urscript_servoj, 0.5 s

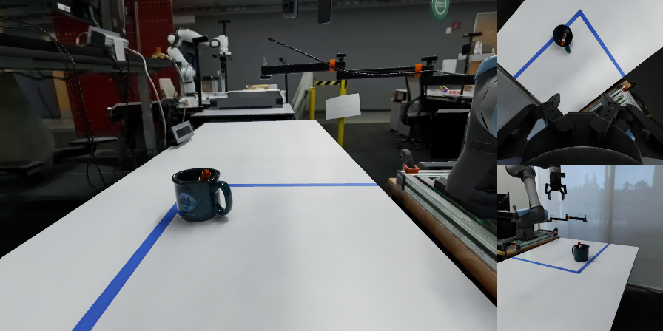R joints -204 -117 116 -90 -91 17, 329 -1 376, 1 -3 -100, -65 -76 1, 85. Camera 382 501 286, 10 -95 -29, -100 -9 -4
servoj([-3.5524, -2.0489, 2.0307, -1.5732, -1.5881, 0.2966])
rq_move(0)

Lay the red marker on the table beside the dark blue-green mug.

servoj([-3.5539, -1.9167, 2.0341, -1.6742, -1.5741, 0.2954])
rq_move(124)
